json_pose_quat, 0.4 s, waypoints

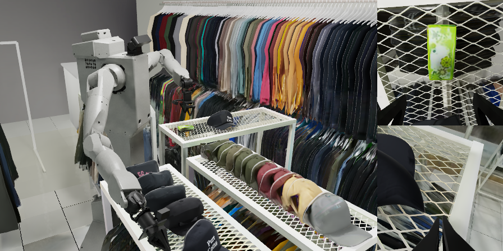R 669 -875 50, 80 -37 -46, -34 -93 16, 3. L 295 342 130, 2 0 -100, -70 71 -2, 74. Camera 1053 -1716 839, -32 88 -34, 94 34 0
{"right": {"position": [0.669, -0.875, 0.050], "rotation": [0.157, 0.849, -0.109, 0.493], "gripper": 0.003}, "left": {"position": [0.295, 0.342, 0.130], "rotation": [0.010, -0.378, 0.926, -0.006], "gripper": 0.074}}

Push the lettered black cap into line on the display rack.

{"right": {"position": [0.679, -0.880, 0.041], "rotation": [0.151, 0.847, -0.138, 0.490], "gripper": 0.004}, "left": {"gripper": 0.075}}
